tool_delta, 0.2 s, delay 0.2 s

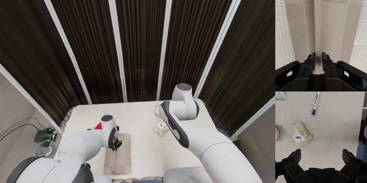R 211 767 454, 0 100 0, 4 0 -100, 85. L -207 971 364, 0 98 -18, 100 1 7, 14. Camera 1086, -3 71 70, 100 4 0

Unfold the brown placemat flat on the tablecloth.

L511590551500498502486
